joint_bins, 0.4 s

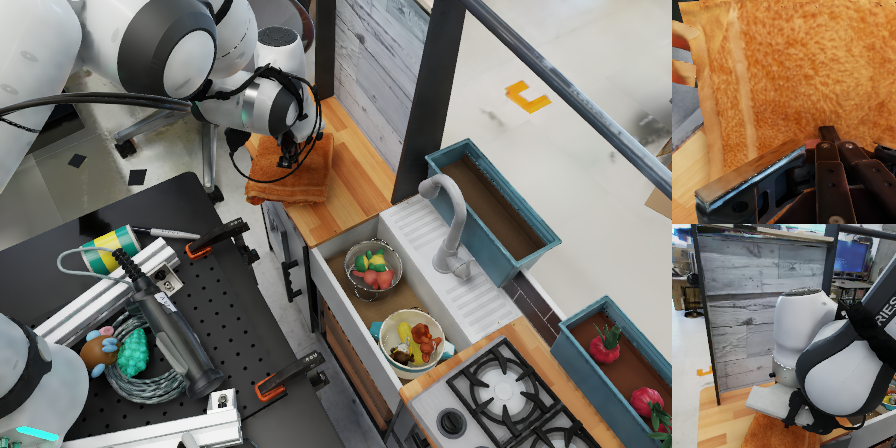R joints 26 63 6 -96 -18 158 81, 525 332 133, 1 -2 -100, 60 80 -1, 0. Camera 271 -357 1080, 24 47 -85, 89 -46 0

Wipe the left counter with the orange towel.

146 143 131 168 133 103 137 1
